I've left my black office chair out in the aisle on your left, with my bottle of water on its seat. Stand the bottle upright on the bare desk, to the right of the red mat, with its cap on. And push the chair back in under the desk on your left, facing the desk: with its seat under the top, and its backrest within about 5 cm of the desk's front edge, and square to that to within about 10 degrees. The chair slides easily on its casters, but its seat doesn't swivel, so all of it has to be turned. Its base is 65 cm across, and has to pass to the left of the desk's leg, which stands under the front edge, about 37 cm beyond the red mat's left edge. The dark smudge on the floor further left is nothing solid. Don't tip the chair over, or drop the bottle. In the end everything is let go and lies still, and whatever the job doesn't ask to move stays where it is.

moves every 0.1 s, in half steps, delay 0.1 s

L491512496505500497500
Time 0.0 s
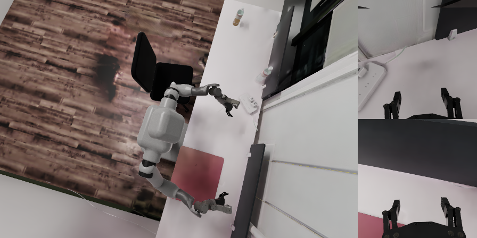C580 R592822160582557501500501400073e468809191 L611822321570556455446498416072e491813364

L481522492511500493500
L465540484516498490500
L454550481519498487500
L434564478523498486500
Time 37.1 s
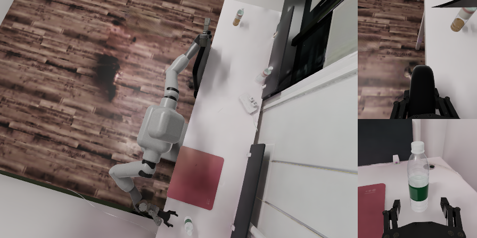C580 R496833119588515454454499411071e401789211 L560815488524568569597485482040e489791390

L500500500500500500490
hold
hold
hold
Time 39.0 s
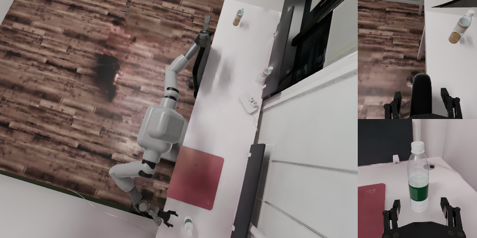C580 R496833119588515454454499411071e401789211 L557800487524558578597485482072e486792389

L484432469514498496500
L486444469510498499500e506522482
L495468481e509516487
L502488493
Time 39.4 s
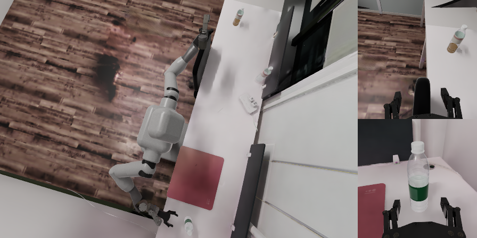C580 R496833119588515454454499411071e401789211 L555789482523552583597486482072e486794388

hold
hold
hold
hold
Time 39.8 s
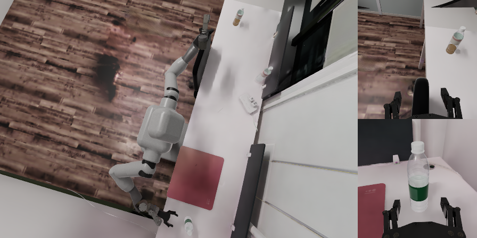C580 R496833119588515454454499411071e401789211 L555789482523552583597485482072e486795387

hold
hold
hold
hold
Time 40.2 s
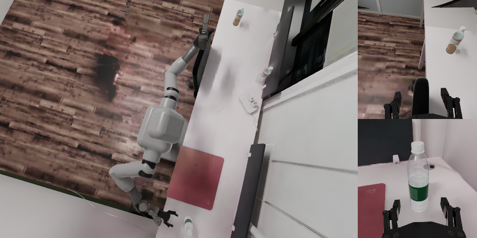C580 R496833119588515454454499411071e401789211 L555789482523552582597485482072e486795387

hold
hold
hold
hold
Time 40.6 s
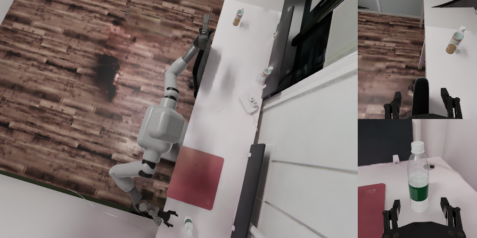C580 R496833119588515454454499411071e401789211 L555789482523552582597485482072e486795387

done
